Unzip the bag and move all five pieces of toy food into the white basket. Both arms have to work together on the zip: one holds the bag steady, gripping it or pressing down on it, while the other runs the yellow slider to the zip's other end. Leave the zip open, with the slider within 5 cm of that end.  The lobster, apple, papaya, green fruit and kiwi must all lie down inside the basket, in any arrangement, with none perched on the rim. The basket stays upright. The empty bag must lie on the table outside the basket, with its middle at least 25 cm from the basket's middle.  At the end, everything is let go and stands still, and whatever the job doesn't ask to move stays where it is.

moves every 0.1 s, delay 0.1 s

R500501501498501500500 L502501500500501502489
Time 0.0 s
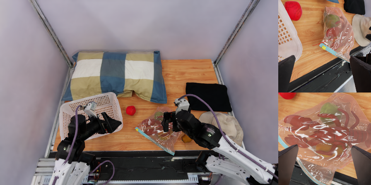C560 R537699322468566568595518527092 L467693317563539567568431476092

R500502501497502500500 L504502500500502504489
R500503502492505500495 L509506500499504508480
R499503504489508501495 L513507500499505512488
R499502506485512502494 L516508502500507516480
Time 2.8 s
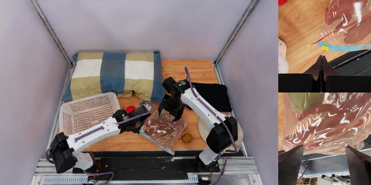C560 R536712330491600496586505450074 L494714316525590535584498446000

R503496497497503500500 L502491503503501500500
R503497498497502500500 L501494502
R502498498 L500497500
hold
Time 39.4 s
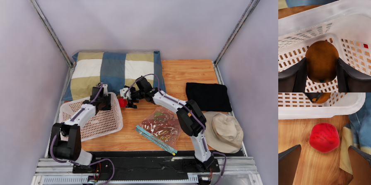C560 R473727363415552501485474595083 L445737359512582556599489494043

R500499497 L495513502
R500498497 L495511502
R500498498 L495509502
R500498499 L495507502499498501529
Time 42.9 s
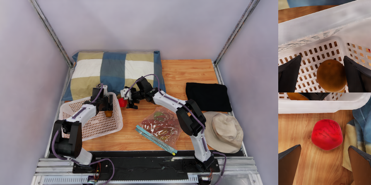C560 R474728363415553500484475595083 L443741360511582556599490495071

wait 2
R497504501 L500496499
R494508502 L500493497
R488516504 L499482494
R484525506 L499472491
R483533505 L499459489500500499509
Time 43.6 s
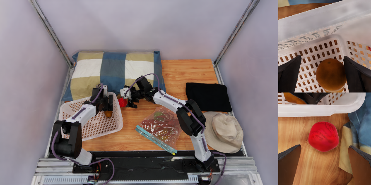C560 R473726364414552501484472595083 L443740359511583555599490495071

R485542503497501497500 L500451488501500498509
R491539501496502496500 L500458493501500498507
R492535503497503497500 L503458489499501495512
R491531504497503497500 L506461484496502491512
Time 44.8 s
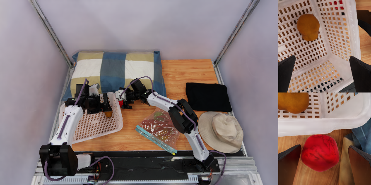C560 R465734366414550500484471594077 L447716342541582541590457496091

R501523499497502496463 L530461469491511469500
R502517499497502497482 L530461469492511469500
R503516498497502497482 L529459469493511469500
R504516497497501496482 L528459469493511469500
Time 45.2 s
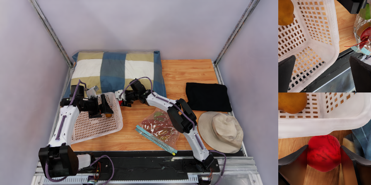C560 R464735367413550501485471595053 L453710334562572531576435499091

R505516496497501496490 L526460470493510470500
R505515495497501496490 L524462473494510472500
R505515495497501496490 L521464478495508475500
R505515495497500496490 L517470485497507480500
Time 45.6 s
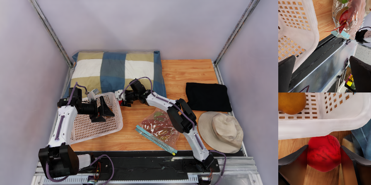C560 R464735367413550501485471595053 L458703326578559521560420501091

R506515495497500496490 L514473488498505482500
R506515495497500496490 L512476490498505484500
R506515495497500496490 L511477491498504484500
R506515495497500496490 L511478491498504485500
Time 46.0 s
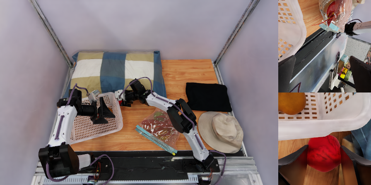C560 R463735367413550502485471595053 L461700323584551517551414501091

R506515495497500496490 L510479492498503486500
R506515495497500496490 L510479492498503486500
R506515495497500496490 L510480492497503486500
R506515495497500496490 L509482493497503487500
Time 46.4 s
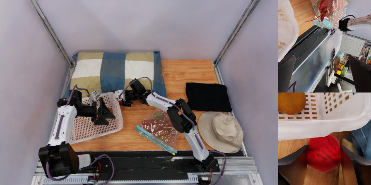C560 R463735367413550502485471595053 L463697321588545515546411501091

R506515495497500496490 L508484495498502489500
R506515495497500496490 L506485497499501490500
R506515495497500496490 L506486498499501491500
R506515495497500496490 L506486498499501492500
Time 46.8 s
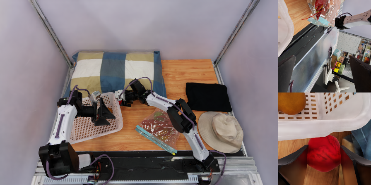C560 R463735367413550502485471595053 L463696320590543513543410502091

R506515495497500496490 L505487498499501492500
R506515495497500496490 L505488498499501493500
R506515495497500496490 L504490500500501495500
R506515495497500496490 L502493501501500497500
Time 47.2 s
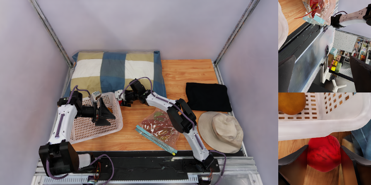C560 R463735367413550502485471594053 L464695319592538512538408503091

R506515495497500496490 L501495502
R506515495497500496490 L500497502
R506515495497500496490 L500498501
R506515495497500496490
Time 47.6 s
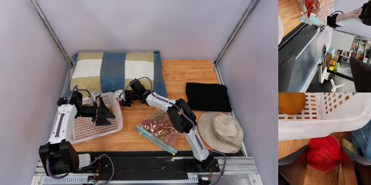C560 R463735367413550502485471594053 L465693320593536512536407503091

R506515495497500496490
R506515495497500496490
R506515495497500496490
R507513492497500496490
R509512490497500496490
R512510485497500496490
R515507479496500496490
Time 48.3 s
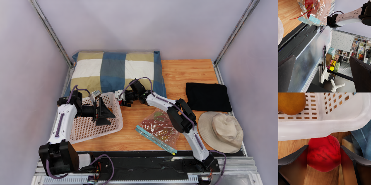C560 R463735367413549502485470594053 L465693320593536512536407502091

R518505474496500495490
R520501471494500495490
R519500472494500495490 L499502501
R517499475493500495490 L499502501
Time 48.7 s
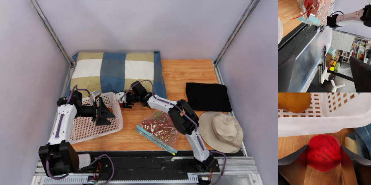C560 R465735364413549504486468594053 L465693320593536512536407502091

R514499479494500496490 L500502501
R511499483494499496490
R510499484494499496533
R509499485494499497533
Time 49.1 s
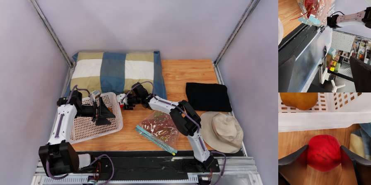C560 R467736362414550504486468594055 L465693320593536513536407502091

R509499486494499497529
R505491491497499500500
R501484496
R498479500502499504500
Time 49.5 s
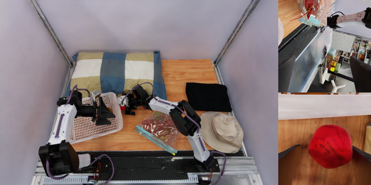C560 R470741358417556501485477596085 L465693320593536513536407502091

R497479501503499504500
R496485502501498502500
R496494501499497499500
R497505502495495494500
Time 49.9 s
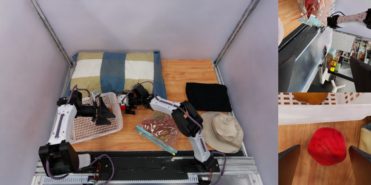C560 R470736358416555501485476596085 L465693320592536513536407502091

R497509503493495491500
R497515503494495491500
R502530498491495488500
R506539495489494486500
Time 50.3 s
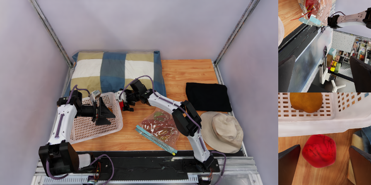C560 R468731359418557497482478596085 L465693320592536513536407502091

R505536497490494487500
R504531497491494488500
R505528496491494489500
R504525496493495492500
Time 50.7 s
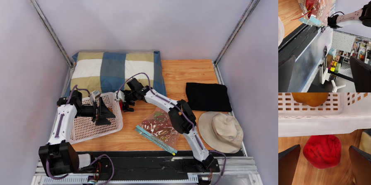C560 R468735359424565490477487596085 L465693320592536513536407502091

R505525495494496494500
R505525494495497496460
R503522497497498497460
R501521499498498498460
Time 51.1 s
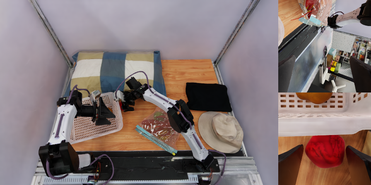C560 R469736358427567486474492596066 L465693320592536513536407502091

R501521499498498498477
R501519499498498498477
R501516499498499498477
R502515499
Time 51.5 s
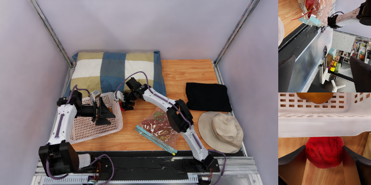C560 R468737358427567485473492596058 L465693320592536513536407502091

R503515499498500497490
R504515499498500497490
R504515498498500497490
R505515498499501496490
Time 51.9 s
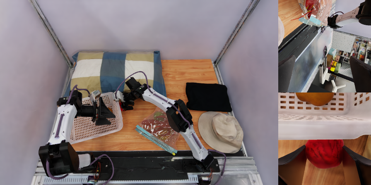C560 R468737358427566484472492596058 L465693320592536513536407502091

R505515498498501496490
R505515498498501496490
R506515499498501496490
R506512497498501496506
R507510497498501496500
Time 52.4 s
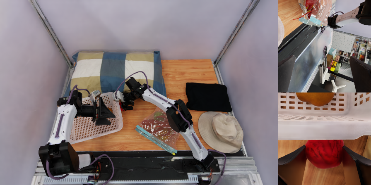C560 R468737358427566484472492595058 L465693320592536513536407502091

R510503494498501496500
R513497491498501496500
R519487486498501496500
R525478480498502496500
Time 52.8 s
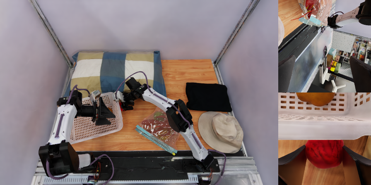C560 R468737358427566484471491595058 L465693320592536513536407502091

R530467475498502495500
R531457474499502496500
R524460482501502497500
R517450487506502498500
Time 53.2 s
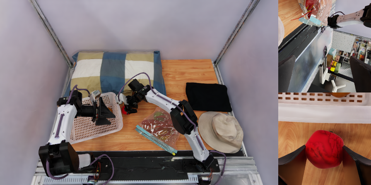C560 R475735350431569480470498595058 L465693320592536513536407502091

R514443488510502498500
R513445487510502497500
R511442483512502497500 L501500498
R508441479513501496500 L502500497501501500500
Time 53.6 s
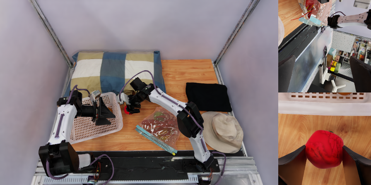C560 R479725347433572483471496596058 L465693320592536513536407502091

R508444477513501495500 L502500497502501500500
R510445473513503497500 L505500495505502500500
R510444472513504499500 L507499493508503500500
R511444472513505501500 L509498491509504499500
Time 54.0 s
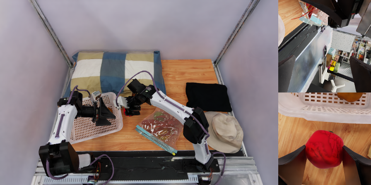C560 R480715339437576488468489594058 L465694319592536512536407503091

R510449468511507505500 L510497490511504499500
R510457465509508507500 L511497489512505499500
R509463465508509509500 L511497489513505498500
R504463467508510515500 L512495489514505498500
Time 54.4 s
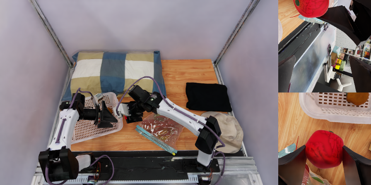C560 R483706326437577493469483593058 L468695315593536510537407495091

R500465469507511519500 L512495491514505498500
R499467472506512520500 L512495491513505497500
R495467485506511518500 L509494495510503497500
R493469491505510518500 L509495495509503497500
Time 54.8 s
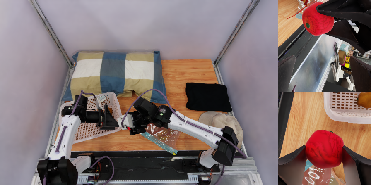C560 R486703313431572497474479594058 L471696312593536509537409483091

R493474493505510518500 L509494495509503497500
R496478491504509517500 L510494494510504497500
R495475490504508516500 L509494495510503497500
R493470495504508516500 L507494497509503497500
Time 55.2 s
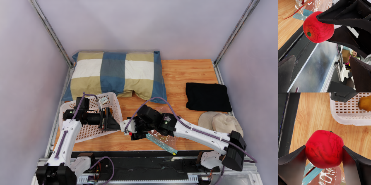C560 R486703308426567500480478595058 L473696310593535509536410477091

R494471499504508515500 L507494496508503497500
R496474499504507514500 L507494496508503497500
R497476499504507513500 L508495494509504497500
R497476499504506513500 L508495495509503497500
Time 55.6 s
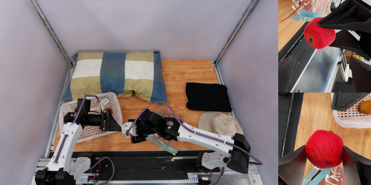C560 R486702305422563502484477596058 L474696308594534509535411472091

R496475502504506512500 L507495496508503498500
R496475504504505511500 L507495497508503498500
R496475506504505510500 L505495499507502498500
R497476505504505509500 L503496500506501498500
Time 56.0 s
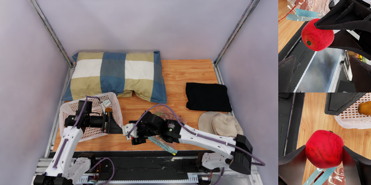C560 R486702304420560503486476596058 L476696306594533508533412467091

R497477505504505509500 L502496502504500499500
R498477505504504509500 L502495502504501499500
R498478505503504508500 L501495502504501499500
R498484504502502506500 L501495501504501499500
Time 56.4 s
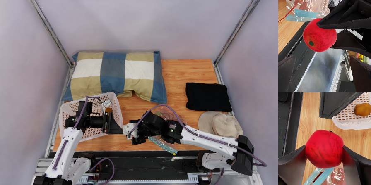C560 R485699304418557506489474596058 L477696306594532508533412466091

R498493503501502503500 L501495501504501499500
R499500502 L501496501504501499500
R500503501 L501496501503501499500
R500504500 L501496501
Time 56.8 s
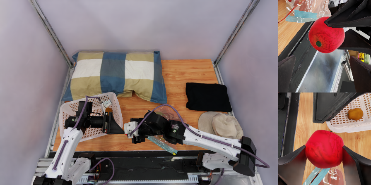C560 R485695305415553509492472596058 L477696306594532508533412465091

R500504499 L501497501
R500503499 L501497500
R500503499 L500497500
R500503499 L500497500
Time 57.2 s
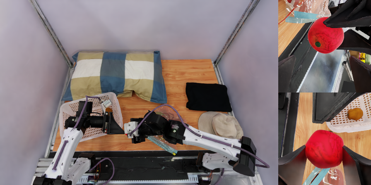C560 R485695305415553509493472596058 L477696307594532508533413464091

R500503499 L500497500
R500503499 L500497500
R500503500 L500497500
R500502500 L500498500
R500502500
hold
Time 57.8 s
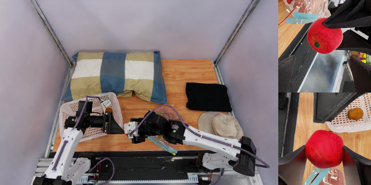C560 R485695305416553509492472596058 L477695307595532508532413463091

hold
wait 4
L506502501
L511504502
L519507503
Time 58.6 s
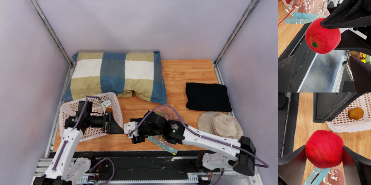C560 R485696305416553509492472596058 L478695307595531508531413462091

L522512505
L521517508498496502500
L514516512498494503500
L512515513499493503500
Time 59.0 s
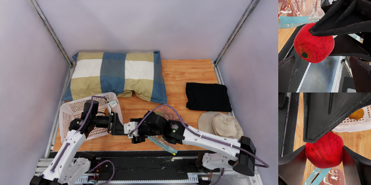C560 R485696305416553509492472596058 L484695305596528503527412461091

L510515512500493503500
L511517510499494504500
L510517509499494504500
R499498500 L508515510499494503500
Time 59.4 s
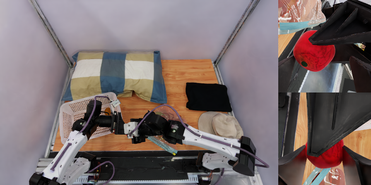C560 R485696305416554509492473596058 L487696306596529504528413460091

R499498500 L508516509499494503500
R499498500 L508516509499495503500
R499498500 L508515508499495503500
R499498500 L505515508499495503500
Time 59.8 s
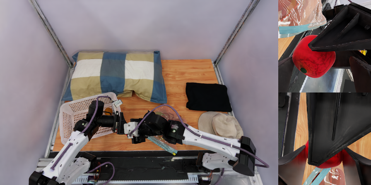C560 R485696305416554509492473596058 L489696307596529505529413460091

R499498500 L503514508499495503500
R499498500 L501513507499495502460
R499498500 L501514507499495502460
L501512505499496502460
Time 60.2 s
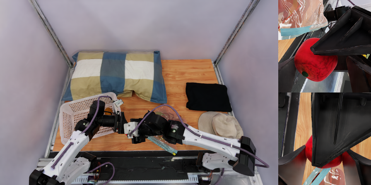C560 R485696305416554508492473596058 L490698308595531507531413462070

L503505502500499500476
L502504502500499500476
R498499501 L502504502500499500476
R498499501 L501503502
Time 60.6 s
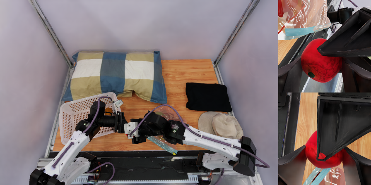C560 R485696305417554508492473596058 L490699308595531508532413462060

R497498501 L501503502
R497498501 L500502502
R497497501 L500502501
R497497501 L500502501
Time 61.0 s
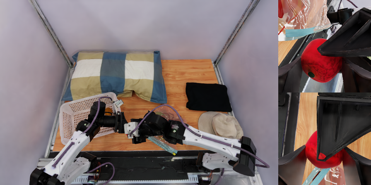C560 R486697305417555509492473596058 L490700308595531508532413462060

R497497501
R497497500
R497497500
R497497500500499502518
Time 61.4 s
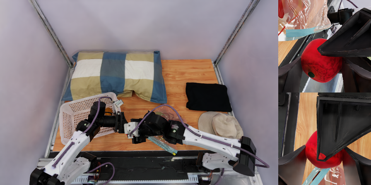C560 R486697305417555509492473596058 L490700309595531508532413462060

R497497500500499502518
R497497500500499502514
R502501499 L498502501
R505504499499500497500 L498502501
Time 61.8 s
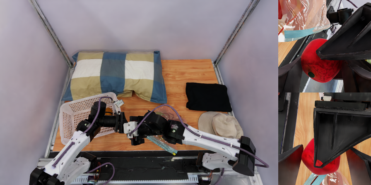C560 R483695305414551509493471595075 L491699308595531508531413462060

R506506499499500497500 L498502501
R505505499499500497500 L498502501
R508503498499500497500 L498502500
R511501497499500497500 L498502499
R519494497 L497501499
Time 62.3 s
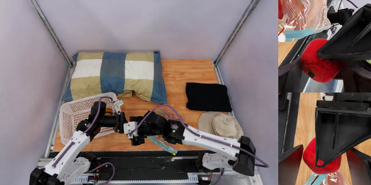C560 R484695305415552508492472596075 L491700308595531508532413462060

R526487497500501499500 L496499500
R537482498499505500500 L491497501500499501490
R544483500498508499500 L486494501501499502490
R549492502495514497500 L480492503502497506490
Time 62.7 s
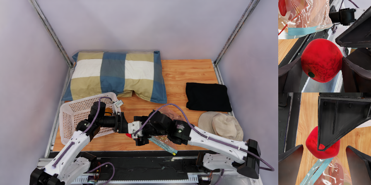C560 R490691304415552509493472596075 L489701309594533509534413465060

R552502504492519495500 L476487505504497508490
R555509506489524494500 L477488509505495513490
R557512509488527494500 L477495512505492518490
R542511508490522495500 L484500507503494516490
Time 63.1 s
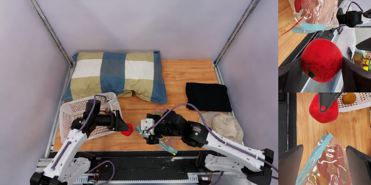C560 R503687305417553518506476597075 L483700311590541515544416467060

R542511508490523495500 L483505510502492518490
R544512508490524494500 L482506514502491520490
R537512507491520495500 L486502513503493516490
R542509508492523495500 L485501516504492518490
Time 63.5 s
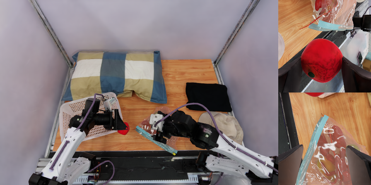C560 R514688307423556529524483596075 L478702314580557521560425472060

R545509507491524495500 L484503516504490520490
R538510507492520495500 L488500513504493516490
R542508507491522496500 L486500515504491518490
R545507507491524496500 L483501517503489520490
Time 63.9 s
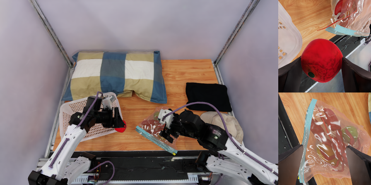C560 R525688309430561538540488591075 L473705317567569527574437476060

R552506508490527496500 L481502521503487523490
R556503507490529496500 L479502523504485525490
R541501504493522497500 L483500517503488518490
R540499503493521497500 L482500517504488519490
